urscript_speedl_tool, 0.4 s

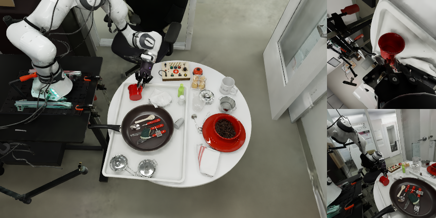R -149 1186 887, -32 58 -75, 75 64 17, 24. Camera 1284, 0 85 52, 100 0 0

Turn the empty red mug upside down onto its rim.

speedl(in_tool([-0.010, 0.001, 0.010, 0.00, 1.10, 0.00]), a=5)
rq_move(186)
